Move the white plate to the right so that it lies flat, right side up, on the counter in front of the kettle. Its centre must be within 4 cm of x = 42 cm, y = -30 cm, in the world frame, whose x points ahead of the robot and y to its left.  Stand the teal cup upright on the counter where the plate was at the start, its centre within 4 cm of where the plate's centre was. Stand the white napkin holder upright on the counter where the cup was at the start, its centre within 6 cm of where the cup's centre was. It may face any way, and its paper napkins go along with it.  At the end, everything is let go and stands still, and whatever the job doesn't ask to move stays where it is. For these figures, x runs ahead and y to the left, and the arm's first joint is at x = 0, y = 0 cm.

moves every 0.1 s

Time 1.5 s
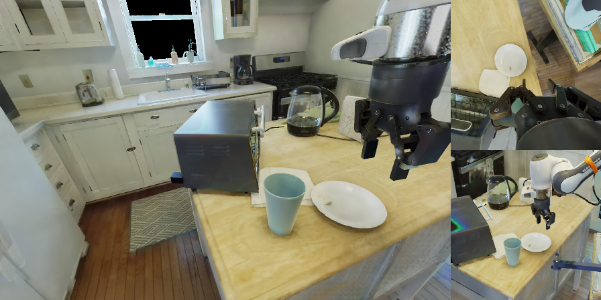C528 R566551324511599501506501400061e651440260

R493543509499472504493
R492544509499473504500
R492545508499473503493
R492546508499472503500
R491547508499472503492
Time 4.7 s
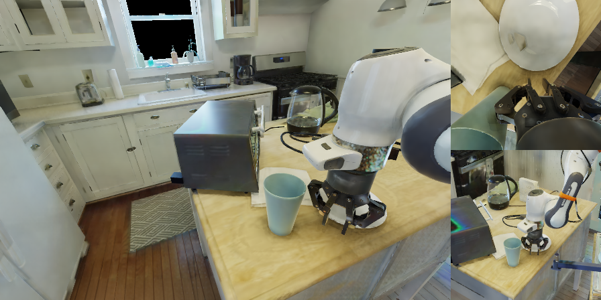C528 R558595330500600500575500434036e620443285

R502517506
R505512509
R507507511
R509502513
R511500514
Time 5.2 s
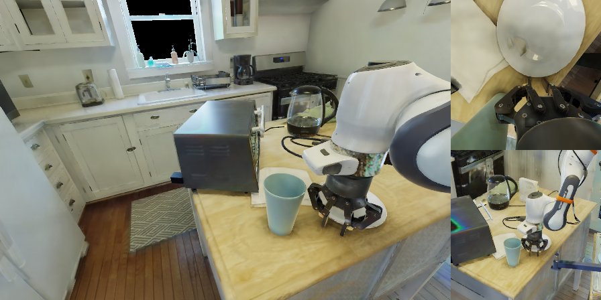C528 R560599333500600500574500433036e616444288

R518499523500503500500
R524500531500505500500
R525500532500505500500
R528501535500505500500
R530501535500506500500
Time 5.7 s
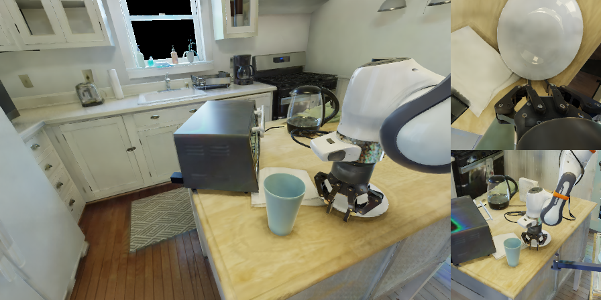C528 R568599344500600500570500429036e618444291

R528501532499506500500
R530501533499506500500
R531501533499505499500
R530501531499505499500
R532501530499505499500
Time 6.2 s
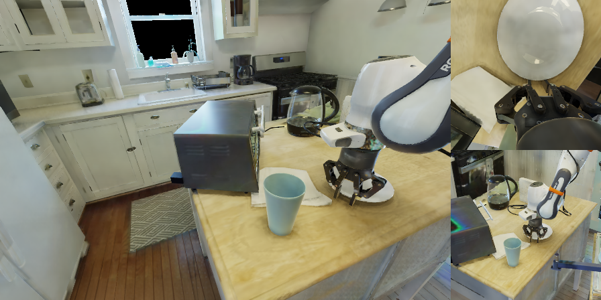C528 R579599357499600501565501424036e620445295

R533500530499505499500
R532500528499504499500
R533500528498504499500
R535500528498504500500
R533500526498504499500
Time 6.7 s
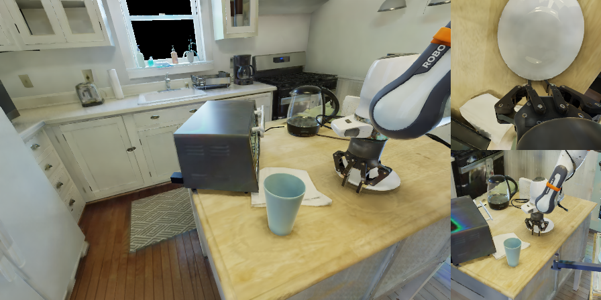C528 R591599369499600502561502420036e622446299

R535501526497503499500
R536501525497503499500
R533501523497503499500
R531500520497503500500
R527499517496502500500
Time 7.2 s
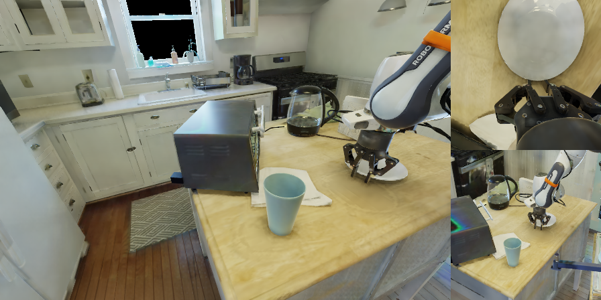C528 R604599379500600503557503418036e624448303

R525499515496502500500
R524498514496502500500
R523498513497502500500
R522498512497502500500
R509493502497502500500
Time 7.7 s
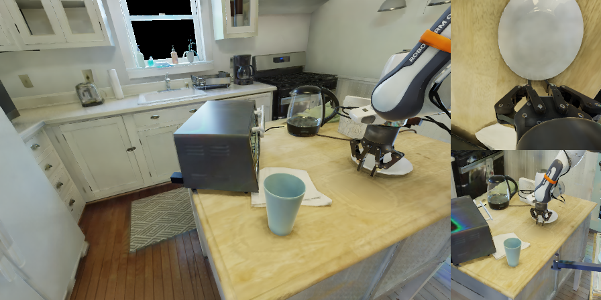C528 R612599386500600503555503417036e626448306

R497488493497503500500
R484479483497504500500
R475470476497506500500
R469464470498508500500
R469462465499509500500
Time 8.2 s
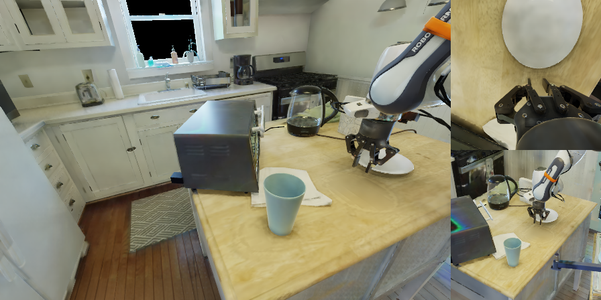C528 R605593384500600503551503414036e626446302

R471463461499510500500
R472466459499510500500
R473468459499511500500
R472470460499511499500
R471470461499512499500
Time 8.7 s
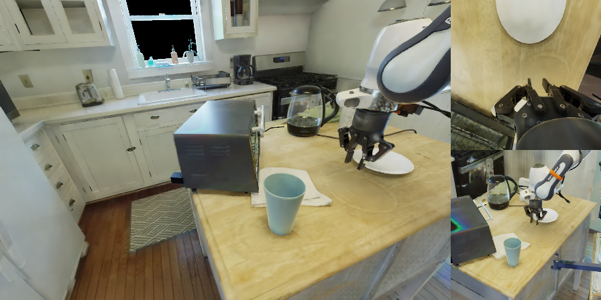C528 R591583374498600504541505409036e630442291

R471471461500512499500
R472471462500513499500
R474472463501513499500
R475472464501513498500
R476472464501513498500
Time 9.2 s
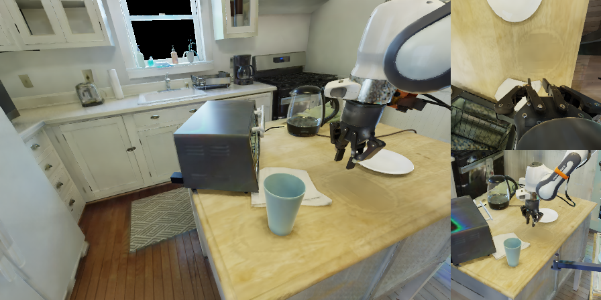C528 R576575364497600506527506404036e633440283

R476472465501513498500
R476472465501513498500
R476474466502513497500
R476475468502513497500
R474476469502513497500
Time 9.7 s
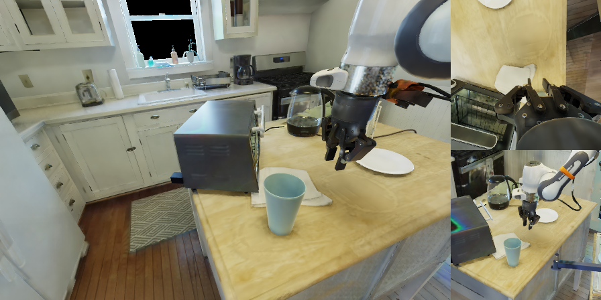C528 R563567353497600508513508401036e635439276

R473478470502513497500
R473479472502513496500
R473481472502513496500
R473483473502513496500
R472484473502513496500
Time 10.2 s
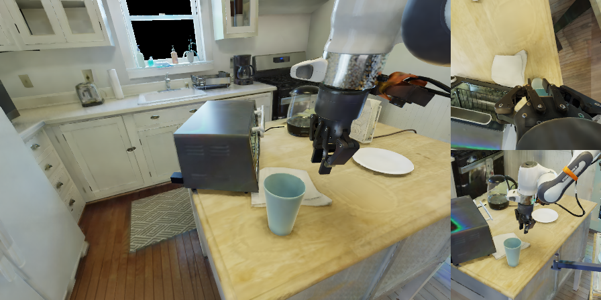C528 R550561343497600509501509400036e634439273

R471487474503512496500
R470490475503512496500
R471493476502511495500
R481496484502509495500
R484498488502507495500
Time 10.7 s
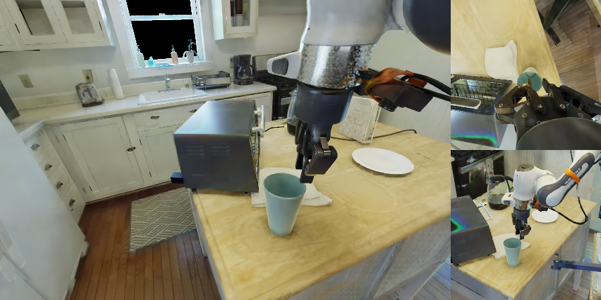C528 R536558331498599511489511401036e631439273

R487499491502507496500
R488499491502506496500
R490499491502506496500
R492498493502505495500
R495498494502505495500
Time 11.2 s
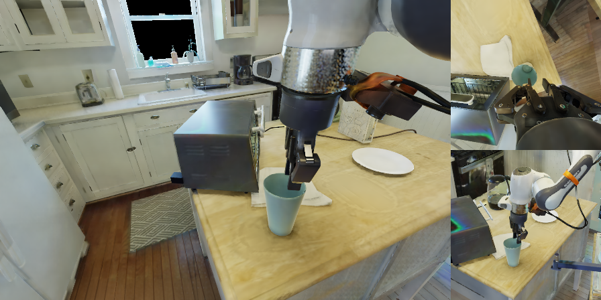C528 R530558328498599511485511402036e628440274

R497498496502504495500
R498498496502504496500
R500498498502503496500
R500498498502503496500
R500498498502504496500
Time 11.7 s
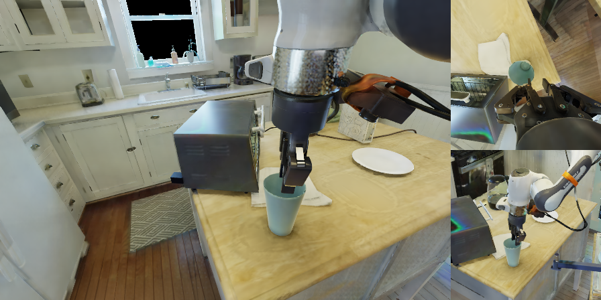C528 R526558326498599511483511402036e626440275

R502498498502503495500
R504498499502503495500
R505498501502503495500
R506498502502503496500
R507498502502502496500
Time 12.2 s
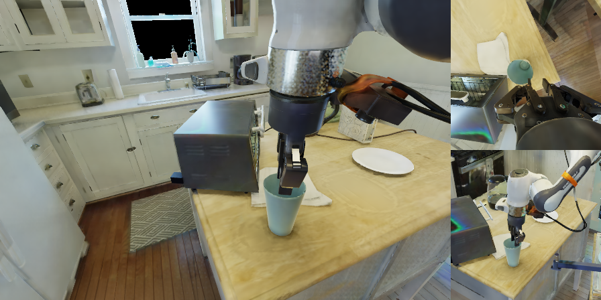C528 R525558325499599511482511402036e625440276

R507498502502502496500
R506498501502502497500
R504498501
R502499501
R502499502
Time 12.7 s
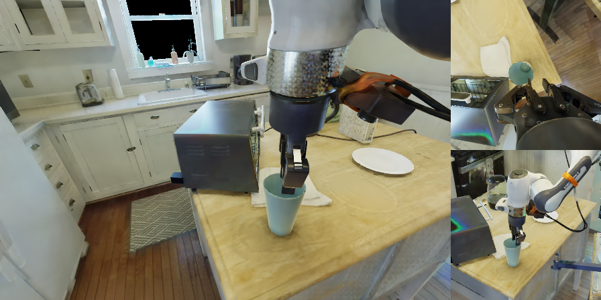C528 R527557325502599513481513403036e625440276

R501500502
R501500501
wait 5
R501515502
R502529504
R502530504
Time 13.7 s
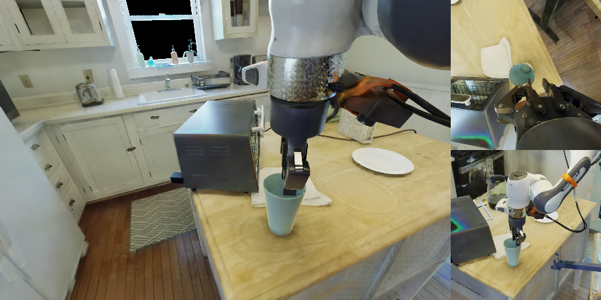C528 R528559326504599513481514403036e624440276

R499539506
R498545506
R497536505
R497530504
R497522503
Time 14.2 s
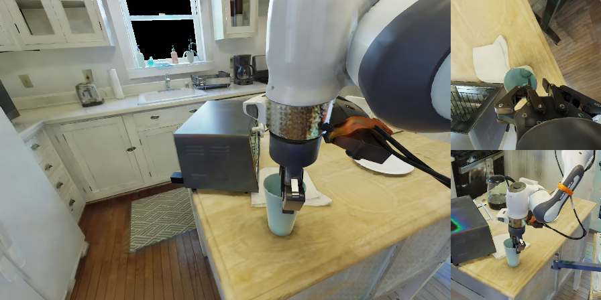C528 R528572327505599513482513403036e618442282

R497515503500500503464
R497511503500500503464
R498508502500500503467
R498507502501500502476
R498506502501500502486
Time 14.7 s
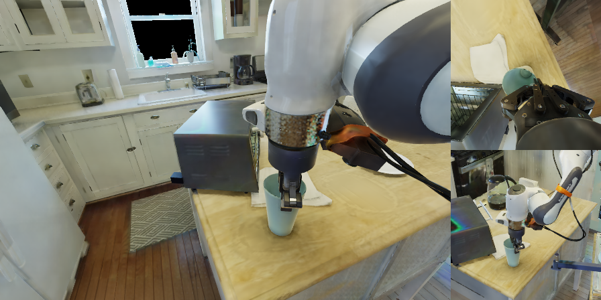C528 R528574327505599512482513403005e617443283

R498506502501501503495
R498497501
R498488501
R499472501
R499457501
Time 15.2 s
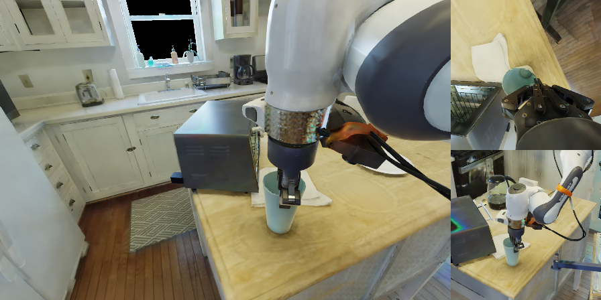C528 R527572328503599513481514403004e618443282

R501461500
R503471498
R504484496
R504494495498498499497
R503497494497498499497
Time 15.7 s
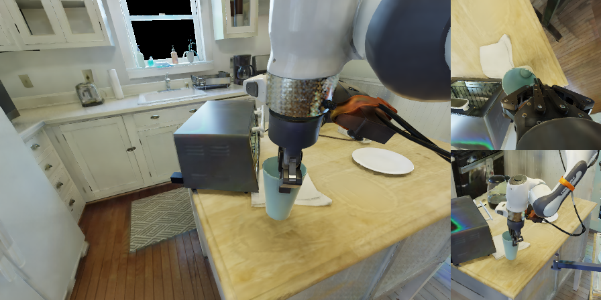C528 R527564329502599514480514403004e622441279

R502498495
R501497497
R501497499
R501497500
hold
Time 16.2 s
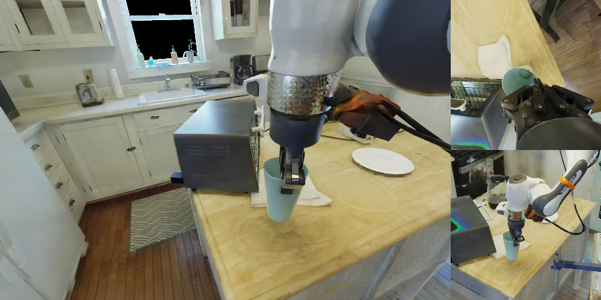C528 R528563328502599512481513403004e622441278

hold
hold
hold
hold
R514501505500505500497
R528501511500510500497
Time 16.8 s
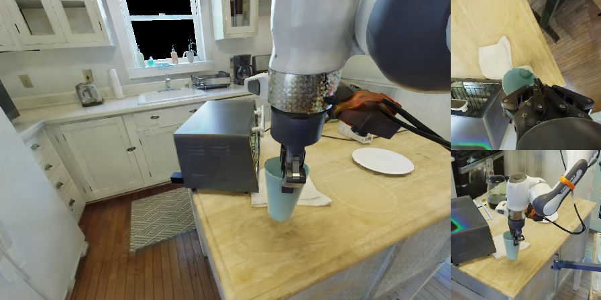C528 R529563328503599512480512403004e623441278

R527500511500510500497
R534499513501513500497
R537498513501517500497
R543498515501520500497
R546498516502523500497
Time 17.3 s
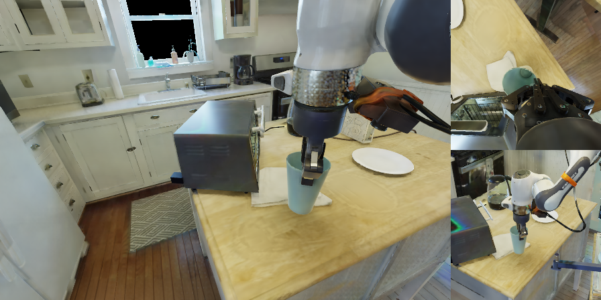C528 R541564334505599511464512408004e628440276

R548498517502524500497
R548498516502525501497
R547497516502524501497
R547497516501523501497
R547499516501521500497
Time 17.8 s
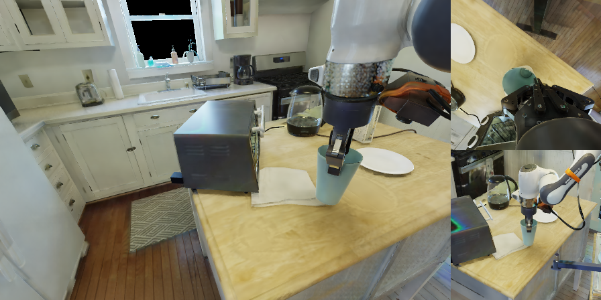C528 R557563340508599509442512420004e634439272

R546500516501519500497
R541510514502514500497
R536520512502509500497
R524526509502506500497
R513528508503503501497
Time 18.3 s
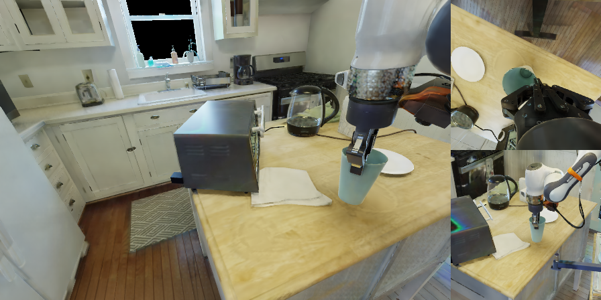C528 R572568344510599506430511430004e638438271

R505526508504502501497
R500524508504501501497
R498518509504501501533
R498512509503501501533
R498506509503501501531
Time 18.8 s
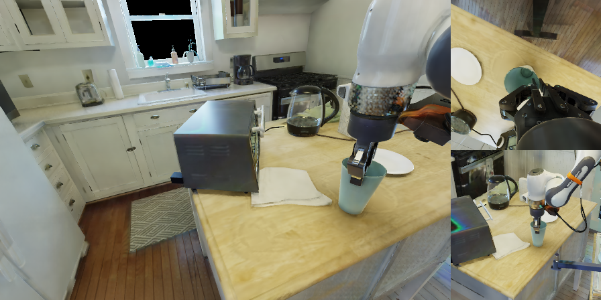C528 R573573344510599506429511430018e636439273

R498502509503501501522
R497493508503502501515
R496484507503502501506
R495470506503504501500
R495458504502505501500
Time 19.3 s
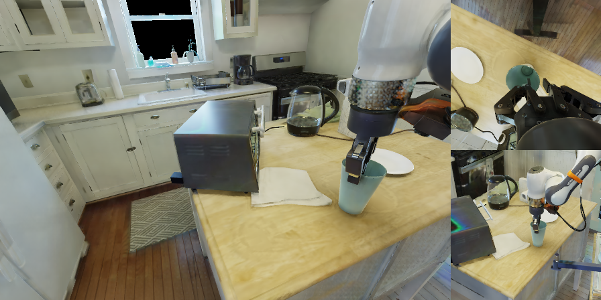C528 R573570345509599507429511431038e638438271

R500454509502506501500
R505455515501506501500
R513467525501506500506
R520478535500506500506
R525489542499506500508
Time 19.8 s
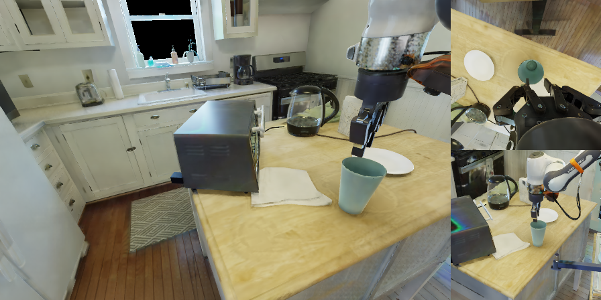C528 R575556349508599507424511436044e643438266

R527494546499506500500
R526497547499505500500
R525499548499505499500
R524500548499506499500
R524500548499506499500
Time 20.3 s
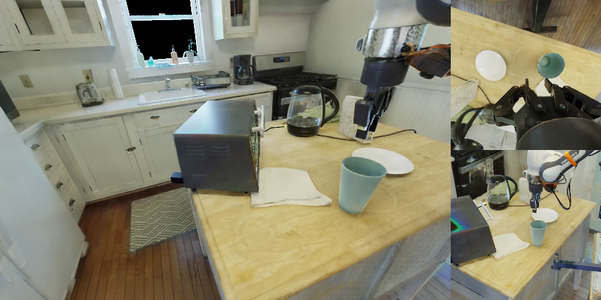C528 R587553365506600506419508442047e642438270

R524500549498506499506
R525499550498506499506
R524499550498506499505
R524500550498507499500
R524500550498507499500
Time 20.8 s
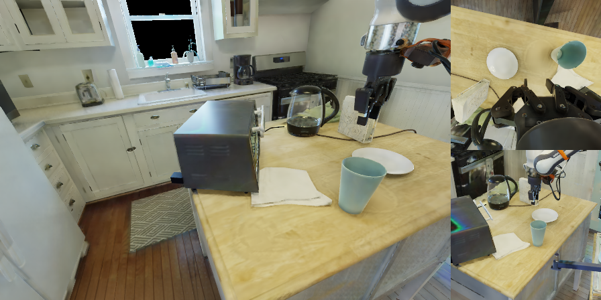C528 R597551381505600504415507448053e639439278

R523501550498507499500
R524501550498507499506
R524501550498507499506
R524502550498506499500
R525502551498506500500
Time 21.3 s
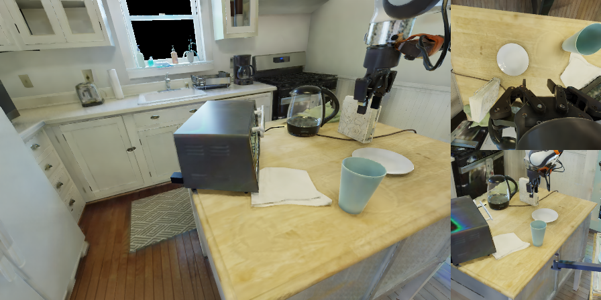C528 R606550396504600502410505456060e636440287

R525502551498507500500
R526502551498507499500
R526503552498507499506
R526503552498506499506
R525504552497506499505
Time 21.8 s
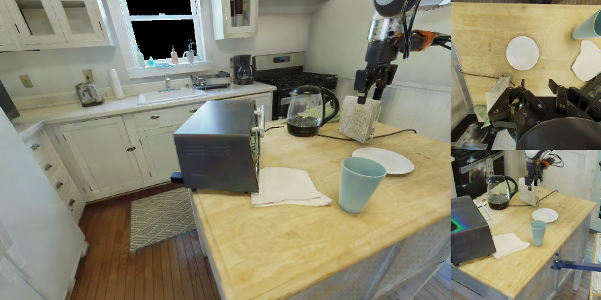C528 R616548411503600501407503463066e634444298

R526504552497506499500
R526504553498506499500
R526505553498506499500
R527505553498506500507
R528506553498506500507
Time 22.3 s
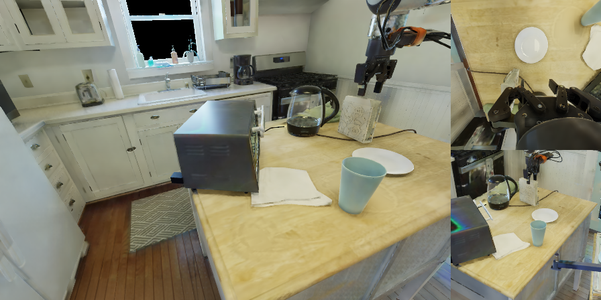C528 R625545426501600499404501471070e632450310

R528506553498505499505
R528507553498505499500
R526507551498505499500
R524508548498504499500
R521509542498503499500
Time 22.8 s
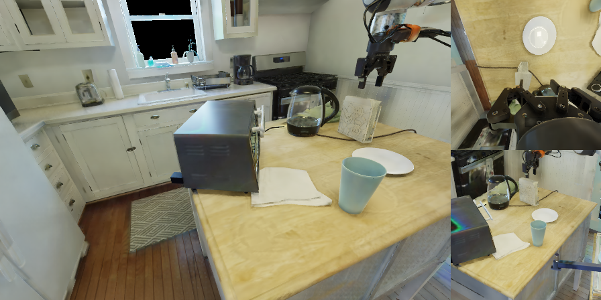C528 R634544440500600498403500476072e632458322

R518510537498503499506
R515511532498503499506
R513511527
R512511524
R511511521
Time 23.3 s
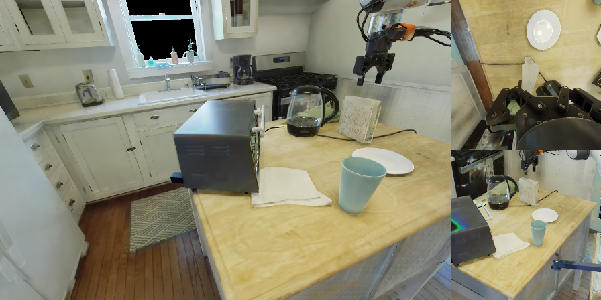C528 R638543448500600497402500478078e633466330

R511511519
R511511518
R511512517499502499500
R510512515
R508513512
